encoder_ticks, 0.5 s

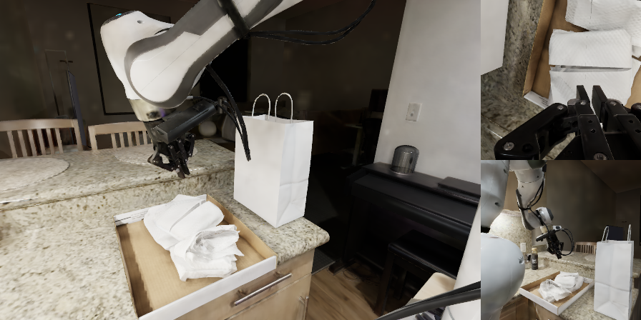R joints 10 11 20 -111 -30 118 29, 558 208 108, 15 -35 -92, -26 89 -38, 12. Camera 16 418 318, 77 -56 -30, -58 -82 2
2156,2177,2277,781,1710,3385,2377,12

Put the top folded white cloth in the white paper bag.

2242,2235,2280,719,1482,3402,2663,43
